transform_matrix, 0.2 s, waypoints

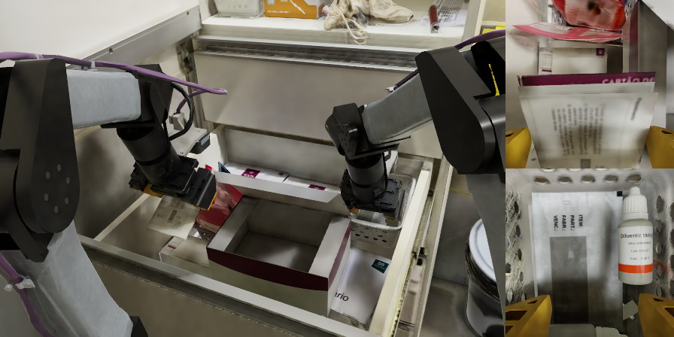R 437 -84 -302, 39 -16 -91, -30 -95 5, 54. L 320 242 -191, 38 -5 -92, -26 -97 -5, 75. Camera -241 -10 239, 82 18 -54, 16 -98 -9
right matrix: 0.873 -0.296 0.388 0.437 -0.251 -0.954 -0.163 -0.084 0.418 0.045 -0.907 -0.302; gripper: 0.054
left matrix: 0.887 -0.256 0.384 0.320 -0.256 -0.965 -0.050 0.242 0.383 -0.054 -0.922 -0.191; gripper: 0.075

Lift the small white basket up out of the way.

right matrix: 0.865 -0.305 0.398 0.411 -0.260 -0.952 -0.164 -0.076 0.429 0.038 -0.903 -0.242; gripper: 0.080
left matrix: 0.888 -0.256 0.383 0.320 -0.256 -0.965 -0.050 0.242 0.383 -0.054 -0.922 -0.191; gripper: 0.067
